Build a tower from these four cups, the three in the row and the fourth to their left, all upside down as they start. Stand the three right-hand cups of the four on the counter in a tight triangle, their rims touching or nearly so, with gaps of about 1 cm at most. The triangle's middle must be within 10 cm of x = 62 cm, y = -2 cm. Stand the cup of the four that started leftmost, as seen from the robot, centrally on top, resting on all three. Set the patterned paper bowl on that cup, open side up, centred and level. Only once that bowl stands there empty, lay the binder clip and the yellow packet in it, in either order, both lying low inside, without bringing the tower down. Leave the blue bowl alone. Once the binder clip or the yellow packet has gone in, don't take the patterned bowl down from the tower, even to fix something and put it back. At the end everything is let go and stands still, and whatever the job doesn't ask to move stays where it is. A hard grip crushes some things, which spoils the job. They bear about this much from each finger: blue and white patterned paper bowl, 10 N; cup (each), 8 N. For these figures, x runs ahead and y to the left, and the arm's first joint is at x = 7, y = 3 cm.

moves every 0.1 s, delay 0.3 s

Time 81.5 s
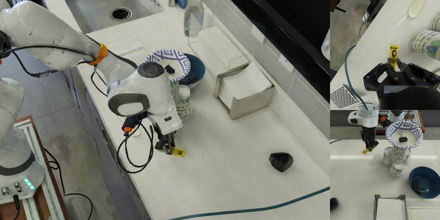C550 R506773439517598494533500594024e396646437

R503502501
R503502501
R503502500
R503502500
R503502500
R503501500
R503501500
R504500500
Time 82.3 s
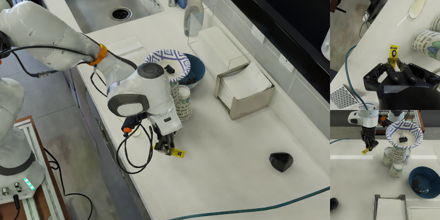C550 R505774439516599494534500594024e396646437

R504499500
R504499500
R502499500
hold
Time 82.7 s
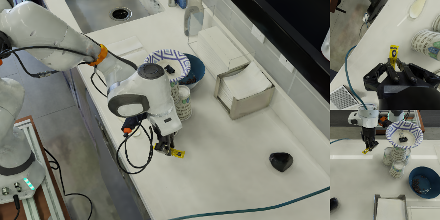C550 R505774439516599494534500594024e397646437

hold
hold
R498490500500501500490
R497480501500502500490
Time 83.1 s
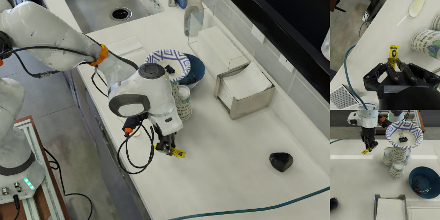C550 R506774439517598494534500594024e396646437

R494459503500504501490
R489440504500506501490
R485425507500507501490
R482417511500507501490
R479416516500508501490
R479418520500509501490
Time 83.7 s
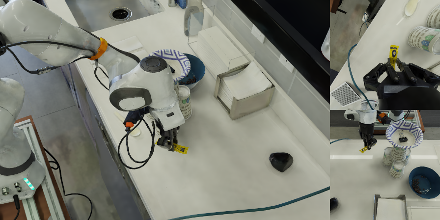C550 R508762439517598494537499593024e390645438

R480423526500509501490
R481427530500509502490
R483434540500509502490
R486440547500510502490
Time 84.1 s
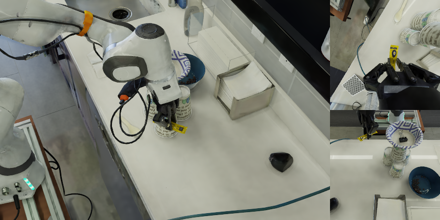C550 R505738444517598493543499590024e378644440

R490456551500509502490
R492470550500508502490
R494481548501508503490
R496490533501506503490
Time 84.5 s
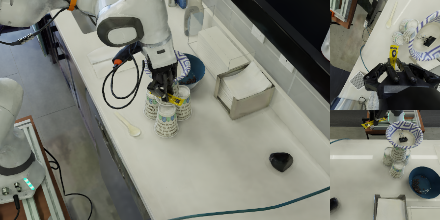C550 R502719456517598491549499587024e372644442

R500498533500506503490
R501503536500507503490
R501506541500507503490
R500505534499506503490
